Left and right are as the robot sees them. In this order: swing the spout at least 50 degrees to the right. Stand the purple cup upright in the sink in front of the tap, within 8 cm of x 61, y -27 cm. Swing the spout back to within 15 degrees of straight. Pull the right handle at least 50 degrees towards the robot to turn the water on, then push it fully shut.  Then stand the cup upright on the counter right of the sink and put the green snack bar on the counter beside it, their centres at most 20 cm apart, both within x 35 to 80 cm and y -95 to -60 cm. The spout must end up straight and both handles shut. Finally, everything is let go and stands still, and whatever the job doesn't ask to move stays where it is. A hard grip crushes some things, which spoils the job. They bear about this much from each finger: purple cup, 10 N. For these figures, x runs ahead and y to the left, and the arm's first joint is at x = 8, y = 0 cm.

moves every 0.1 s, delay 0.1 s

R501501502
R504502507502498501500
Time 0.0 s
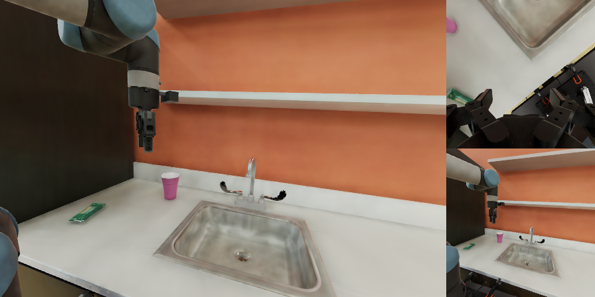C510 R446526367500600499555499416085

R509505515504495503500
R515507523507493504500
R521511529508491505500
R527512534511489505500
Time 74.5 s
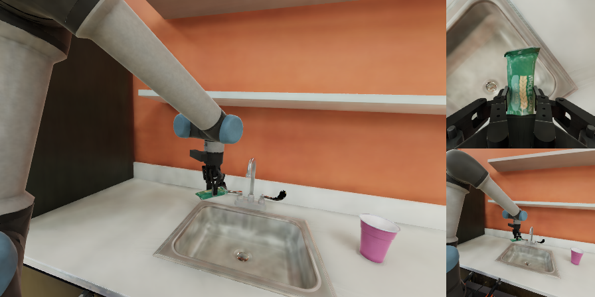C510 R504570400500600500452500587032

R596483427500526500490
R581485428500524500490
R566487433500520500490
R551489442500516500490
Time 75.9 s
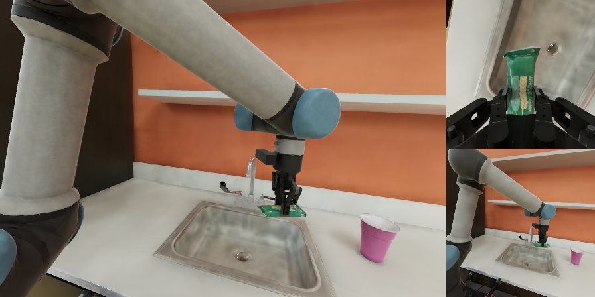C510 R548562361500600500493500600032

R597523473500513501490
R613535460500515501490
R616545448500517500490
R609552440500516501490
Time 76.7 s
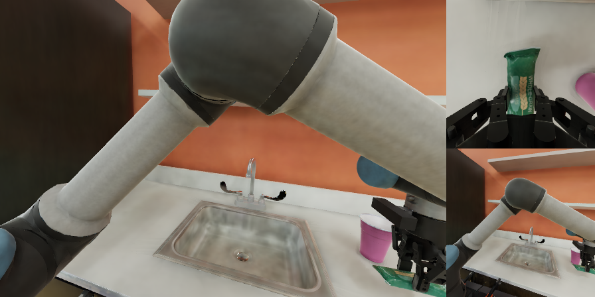C510 R614587328501600500527499596032

R503510496
R498506500
R499505501
R499505501
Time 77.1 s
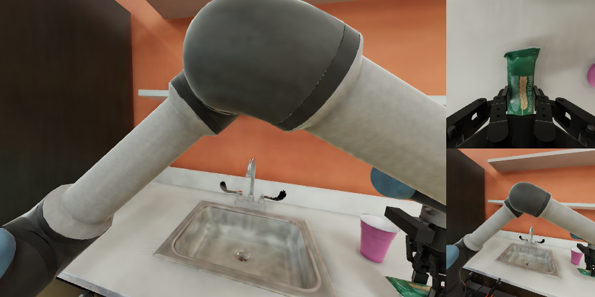C510 R615588327500600500528500596032

R499505501
R499504501
R499503501
R500502501
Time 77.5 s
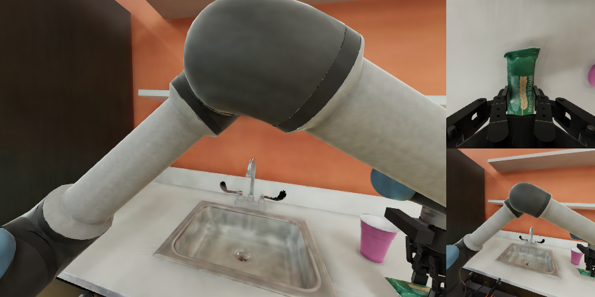C510 R615589327500600500528500596032

hold
hold
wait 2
R499506500
R499512500
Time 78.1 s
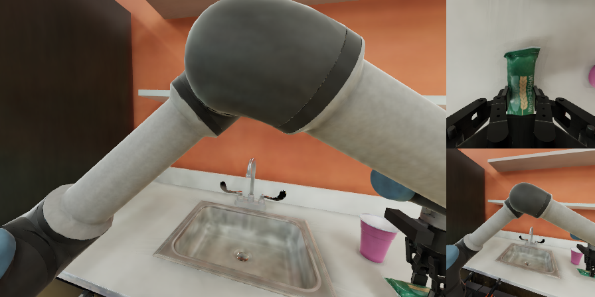C510 R615590327500600500528500596032

R500517500
R500511500
R500508500
R499506500
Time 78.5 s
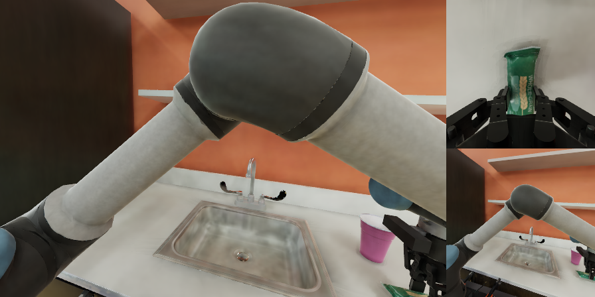C510 R615594327500600500528500596032

R500505500500500500538
R500503500500500500538
R500501500500500500538
R500500500500500500527
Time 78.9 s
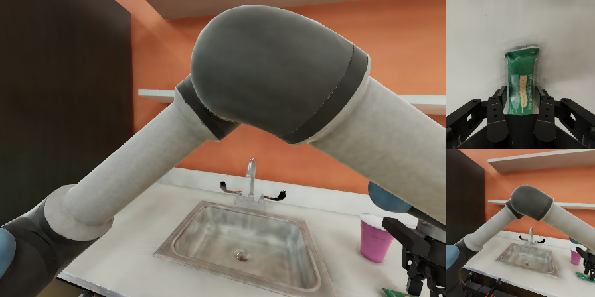C510 R615595327500600500528500596054

R500500500500500500516
hold
hold
hold
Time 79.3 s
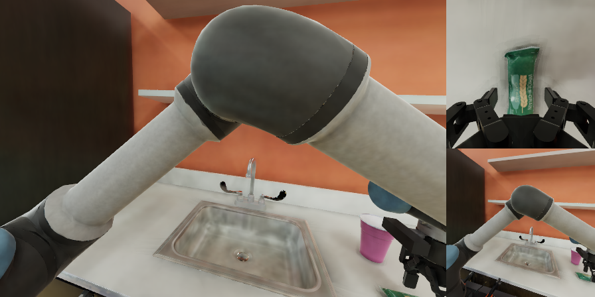C510 R615595327499600500528500596070

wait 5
R500494500
R500488500
R500482500
R501479500
R502478500
R502477500
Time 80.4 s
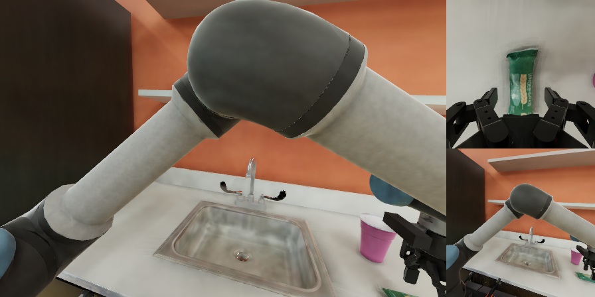C510 R615591327499600500528500596070

R502476500
R501476500
R502481500
R502487500
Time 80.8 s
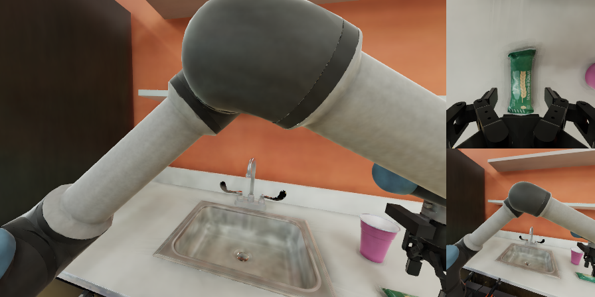C510 R615585327499600500528500596070

R502491500
R501493500
R501493500
R501495500
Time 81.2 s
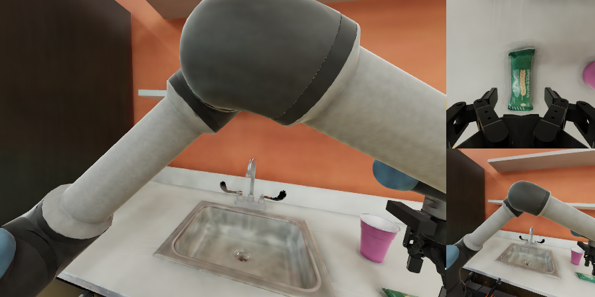C510 R615584327499600500528500596070

R500497500
hold
hold
hold
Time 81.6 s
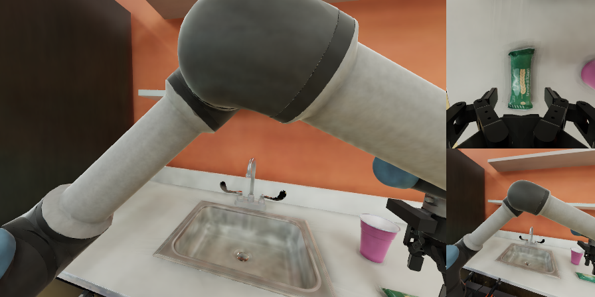C510 R615583327500600500528500596070

hold
hold
hold
hold
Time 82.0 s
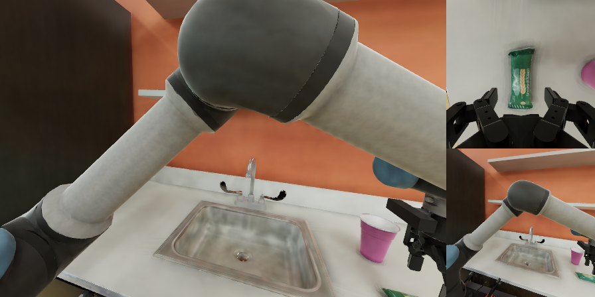C510 R615583327500600500528500596070

hold
hold
hold
hold
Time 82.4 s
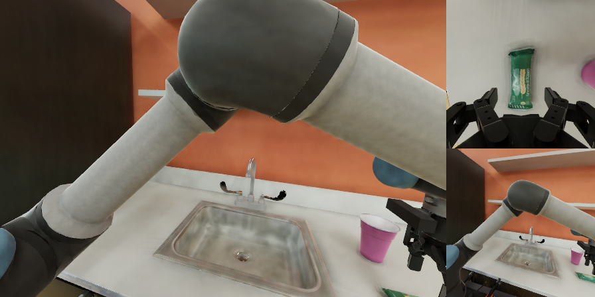C510 R615583327500600500528500596070

hold
hold
hold
hold
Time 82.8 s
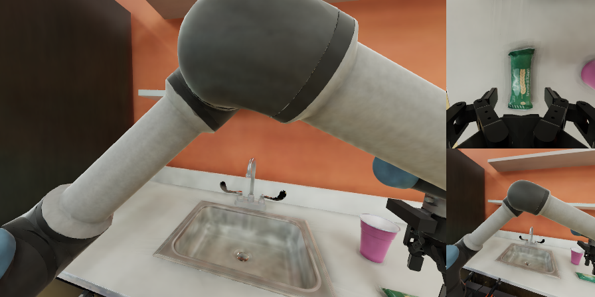C510 R615583327500600500528500596070

done
